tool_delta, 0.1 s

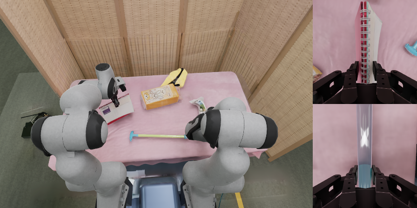R 280 1148 475, 0 100 0, -4 0 -100, 25. L -278 999 646, -1 100 -1, 53 -1 -85, 27. Camera 1184, -1 84 54, 100 1 0

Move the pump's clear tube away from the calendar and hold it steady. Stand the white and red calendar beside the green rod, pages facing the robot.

R499499508500500500475 L518556500500501526474
